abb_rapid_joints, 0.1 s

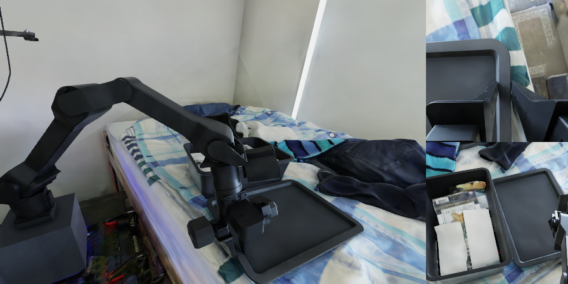R joints -37 134 107 -47 17 61, 379 -346 25, 2 -39 -92, -98 16 -9, 16. Camera 184 -512 376, 51 76 -39, 84 -54 6
MoveAbsJ [-36.7,134.4,107.0,-47.3,17.5,61.0], vmax, fine, tool0;
g_MoveTo 16.2;

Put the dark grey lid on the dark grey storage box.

MoveAbsJ [-39.9,127.8,97.1,-43.4,15.2,60.3], vmax, fine, tool0;
g_MoveTo 0.0;
